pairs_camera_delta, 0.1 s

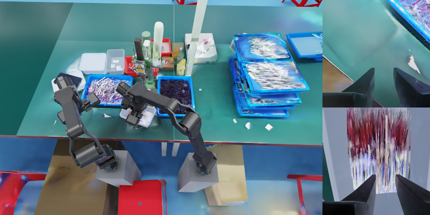R -110 27 963, -3 36 93, 40 -85 34, 22. L -386 23 900, -16 28 95, 77 -56 30, 21. Camera 941, 0 -47 -88

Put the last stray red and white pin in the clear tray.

R: position x=+50 y=-7 z=-27 rotation rx=-1.0 ry=+1.3 rz=+7.4 grip=+1
